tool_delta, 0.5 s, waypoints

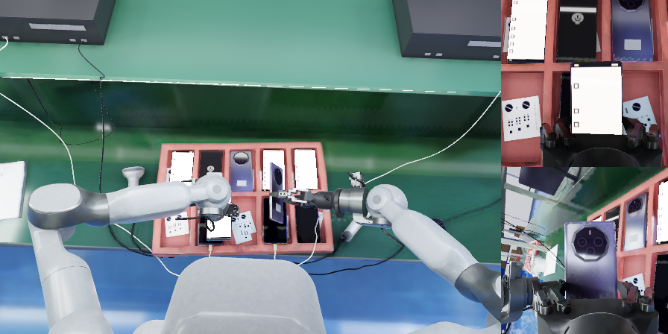R 93 1095 479, -86 45 25, 49 86 14, 77. L -80 1230 476, -1 98 21, 100 0 2, 78. Camera 1314, 1 88 47, 100 -1 0

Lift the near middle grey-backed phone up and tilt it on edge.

R519487468532503505459 L500541508500500499459
